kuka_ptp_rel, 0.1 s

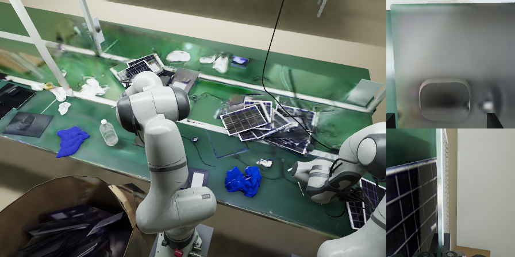R joints 0 28 9 -142 -79 100 79, 376 -456 86, 0 -97 -26, 0 -26 97, 5. L joints 33 32 3 -112 -1 143 35, 497 644 58, -1 0 -100, 1 -100 0, 88. Camera -236 155 1135, 58 18 -79, 30 -95 0

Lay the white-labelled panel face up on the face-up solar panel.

R: PTP_REL {A1 -0.18, A2 1.01, A3 -0.10, A4 0.59, A5 -0.30, A6 0.83, A7 0.47}
R: GRIP(20.1)
L: PTP_REL {A1 0.06, A2 1.41, A3 -0.06, A4 0.46, A5 -0.10, A6 0.95, A7 0.09}
L: GRIP(88.2)
